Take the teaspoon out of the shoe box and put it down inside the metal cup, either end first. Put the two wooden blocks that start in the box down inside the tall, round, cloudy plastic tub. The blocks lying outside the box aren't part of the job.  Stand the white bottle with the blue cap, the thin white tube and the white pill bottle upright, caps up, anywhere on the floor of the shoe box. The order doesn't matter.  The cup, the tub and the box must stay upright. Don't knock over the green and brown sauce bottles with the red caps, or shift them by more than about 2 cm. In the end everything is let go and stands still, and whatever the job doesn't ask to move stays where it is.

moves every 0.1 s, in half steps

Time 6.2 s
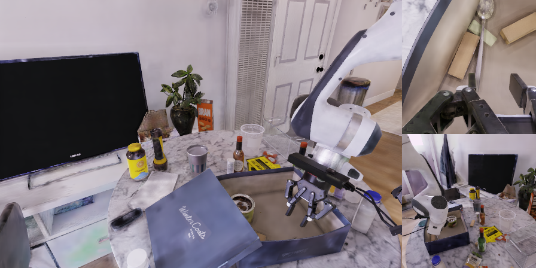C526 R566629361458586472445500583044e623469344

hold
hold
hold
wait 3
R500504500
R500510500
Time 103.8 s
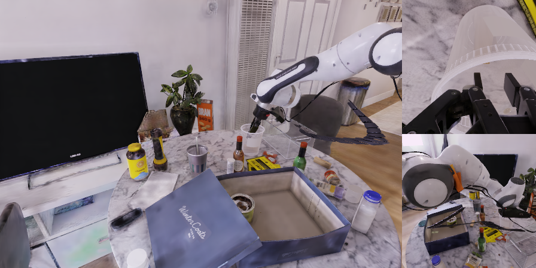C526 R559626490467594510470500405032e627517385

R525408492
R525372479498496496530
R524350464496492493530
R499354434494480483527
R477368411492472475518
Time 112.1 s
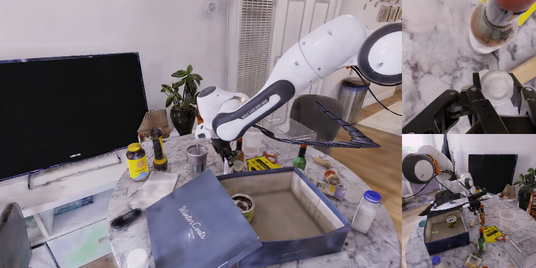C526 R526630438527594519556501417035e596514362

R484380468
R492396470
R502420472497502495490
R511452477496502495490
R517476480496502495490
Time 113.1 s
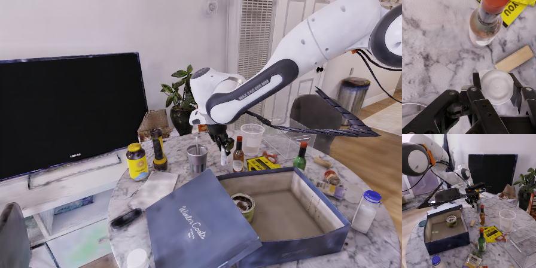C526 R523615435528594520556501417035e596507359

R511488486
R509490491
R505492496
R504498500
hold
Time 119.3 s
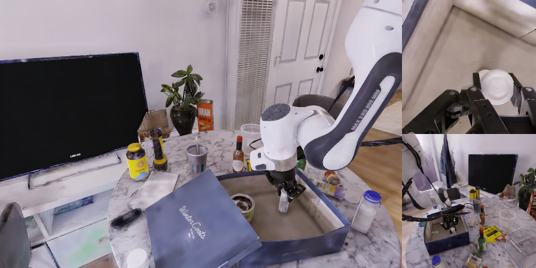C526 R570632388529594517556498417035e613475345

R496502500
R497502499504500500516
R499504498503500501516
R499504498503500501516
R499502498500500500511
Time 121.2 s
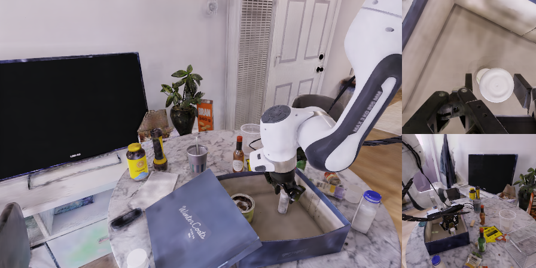C526 R569632388528594519556500417051e613475345

R496432493500502500517
R497392490502502499517
R526386485501516497514
R560396477501530497505
R568428476501526497500
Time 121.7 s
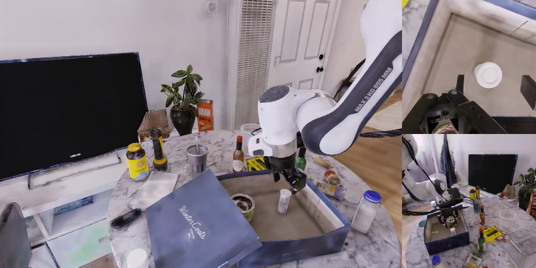C526 R569619387530594515547500412068e619469340

R586450471501534497500
R595460467501542497500
R577470471502534499500
R583466473502538499500
R591464471502544499500
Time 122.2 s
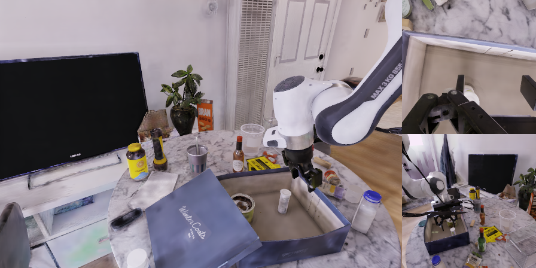C526 R582615383533594507527498404067e626464336

R573468476502536499500
R582464476504538500500
R588462470504544500500
R572466474504534498500
R580464472504538498500
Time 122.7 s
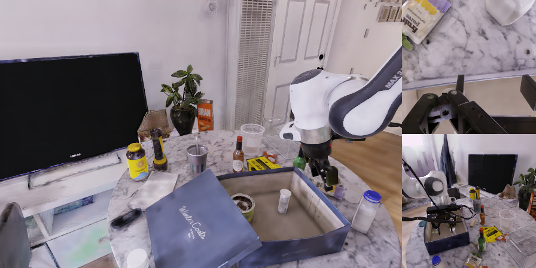C526 R594611380534594499503498400067e633460332

R586462471504544498500
R570468475502536499500
R578466473503540501500
R585464470503546501500
R569468473503536501500
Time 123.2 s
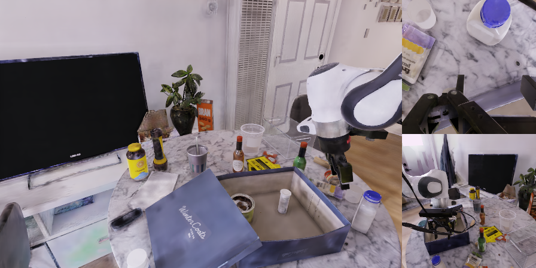C526 R606608378534594491478498402067e639458327

R574466473503536501500
R570466470504536498500
R568470471502536499500
R562472472503534501500
R554474474503530501500
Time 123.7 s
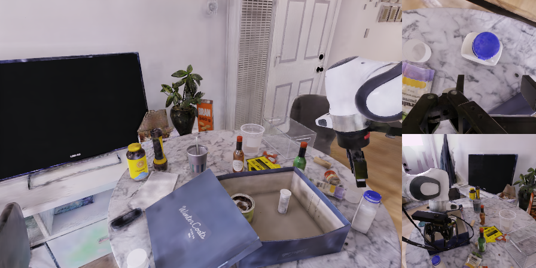C526 R617605375532594484459499409067e646456322

R546476475503526501500
R540478476503522501500
R534480479503518501500
R531482481502516499500
R529482481502514499500
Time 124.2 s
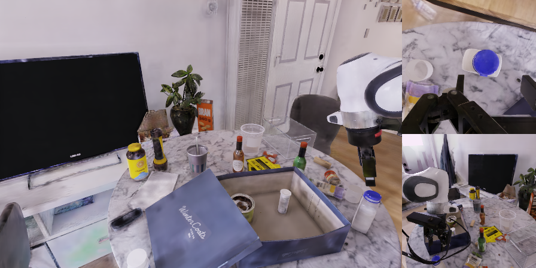C526 R622603373530594482449499414067e649455318

R527482482500514500500
R527484482501514502500
R522484485501512502500
R517486485503508501500
R513488485502506499500
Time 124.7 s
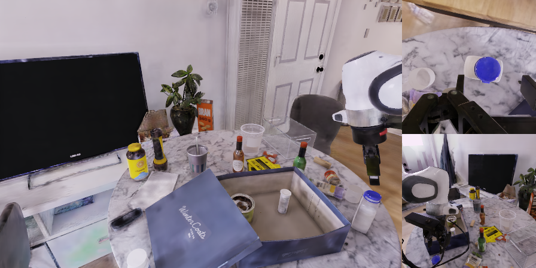C526 R624602373529594480445499417067e651455316

R510488484
R509490487
R509490487
R507490488
R505492491
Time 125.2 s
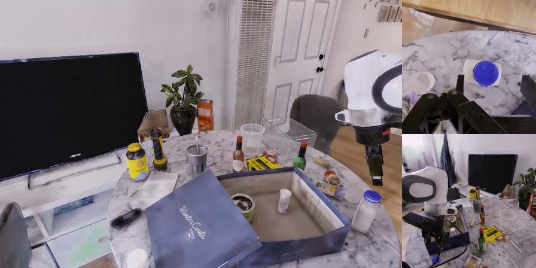C526 R626601371529594480443500418067e652454315

R502494495
hold
hold
hold
R499504503
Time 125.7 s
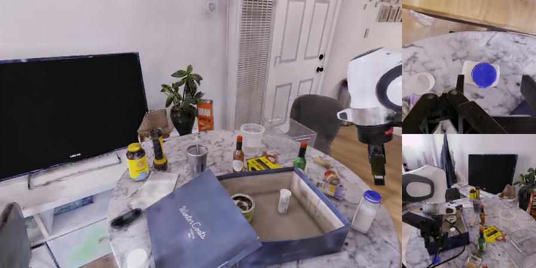C526 R626601371528594480443500418067e654454313

R499504503
R499504503
R499504503
R499504503
R499504503
R499504503
R500502504
R500502504
R498500505
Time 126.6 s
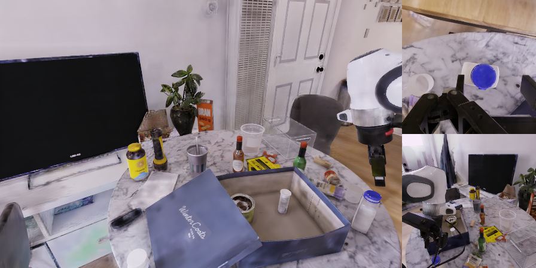C526 R626601370529594480443500418067e653454313

R498500505
R498500505
R498500505
hold
hold
hold
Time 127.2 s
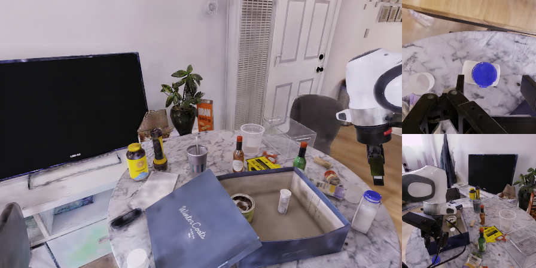C526 R626601371529594480443500418067e653454314

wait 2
R503510501
R504522500
R506544499
R509564496
R512574492
R514576491
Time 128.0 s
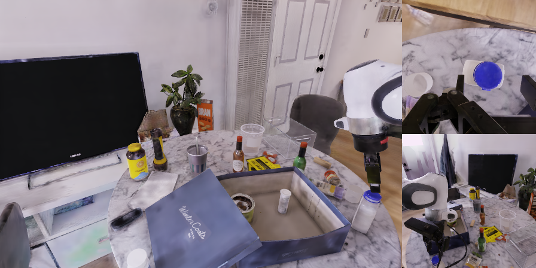C526 R626609371529594480443500418067e649455321

R512564492
R511552495
R510540497
R506532499
R505526502
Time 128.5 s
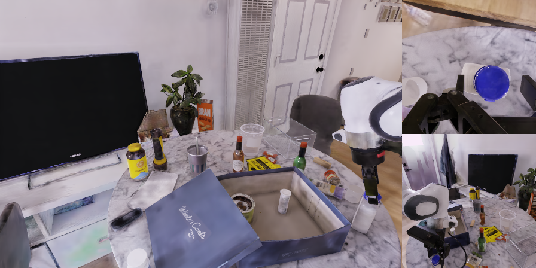C526 R627617370529593480443500418067e643457329

R505522502
R505514502
R504508503
R504504505
R503502505
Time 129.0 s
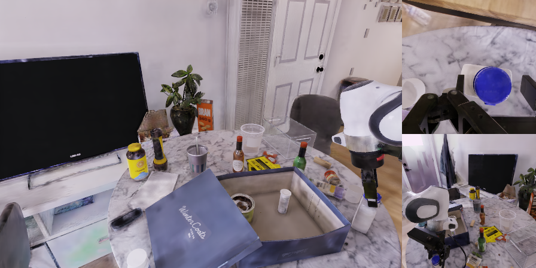C526 R627620370529593479443500418067e642458331

R504500505
R504500505
R504500503501500502460
R502500499501500502460
R501500497501500502460
R500500496501500502460
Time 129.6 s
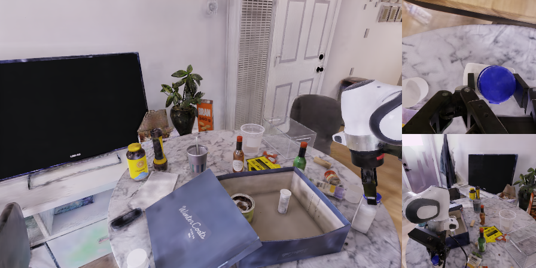C526 R627620371529594480443500418044e642458331

R500500496500500500460
R502502495500500500460
R503502492498500501460
R503504492498500501461
R503504492498500501461
R503504492
R503504492
R503504492
R503504492
R497494495
R493484495
R481454498
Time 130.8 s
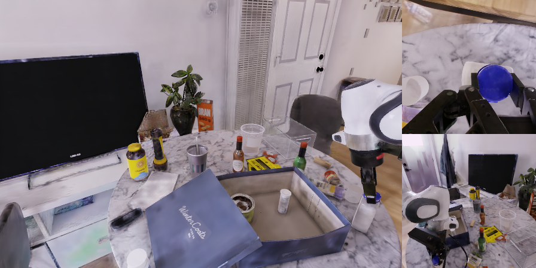C526 R627619371528594481443500418039e643458330

R470424501
R462396505
R458378505
R462392499
R470412493
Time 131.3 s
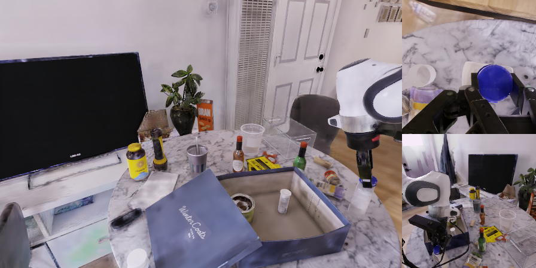C526 R622606375529594482442502418039e647455321

R480442485
R487464482495498503490
R489476481495498503490
R489482481492498502490
R489482481492498502490
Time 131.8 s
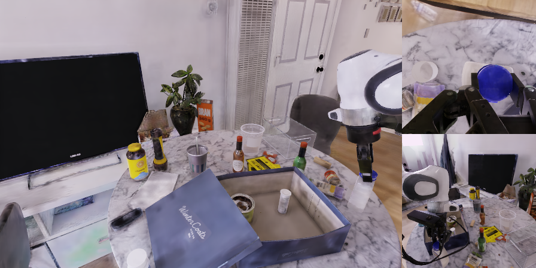C526 R621602375529594482443502418039e650455317

R489482481492498502490
R489482487
R492486493
R496490497
R499496498
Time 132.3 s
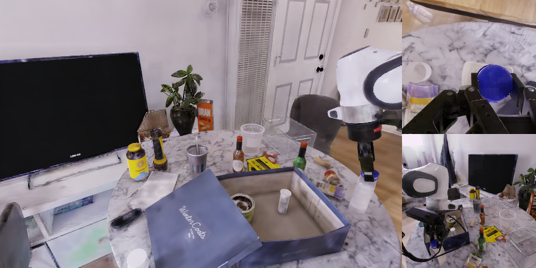C526 R620600373528594480443500418039e651455316

hold
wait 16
R496488502
R492476502
R485440501
R475406499
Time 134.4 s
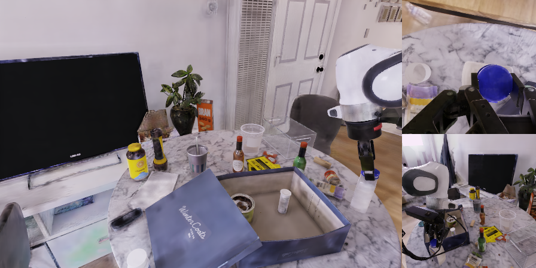C526 R619597372529593479443499418039e652455314

R462372496
R454352493
R446346489
R440348487
R425362483
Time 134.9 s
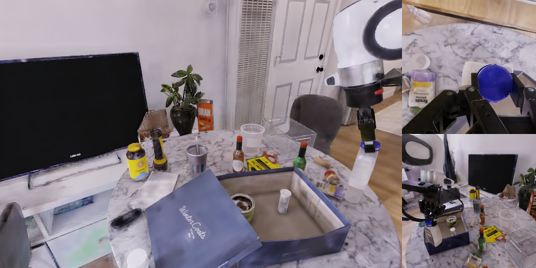C526 R610572371528594479444499417039e659455303

R412376483
R405412484
R402446486
R405472488
R412508492500504496490
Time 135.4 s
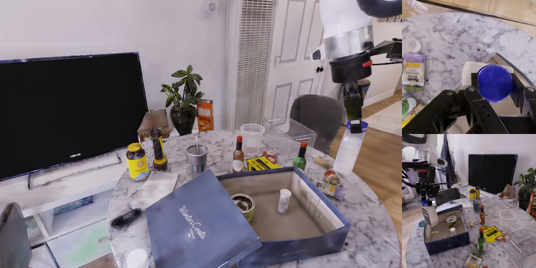C526 R593559367527594481445499417039e658455303

R417536494498504496490
R420554497498504496490
R432574502
R443586506
R452592506
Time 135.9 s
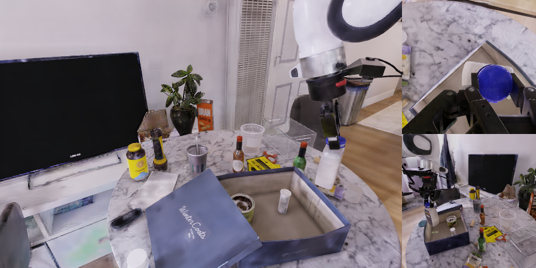C526 R582570365529594480445499417039e648455312

R461596506
R471598505
R479602503
R486602503
R491604504
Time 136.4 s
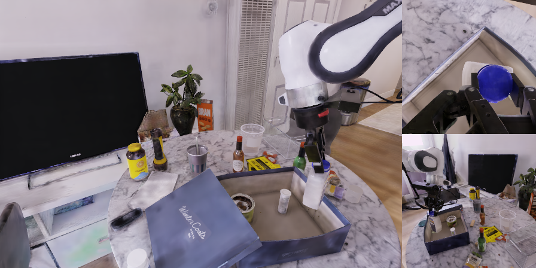C526 R577588365528593478444498417039e639457321

R495602504506502499490
R498602505506502499490
R499598507506502499490
R499586507506500499490
R500576509505500497490
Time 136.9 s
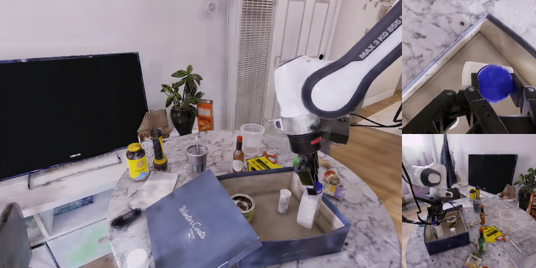C526 R577605364527593478443497418039e631460330

R500564509505500497490
R500554509506500499490
R499542512506500499490
R499534512506500499490
R502528513508500498490
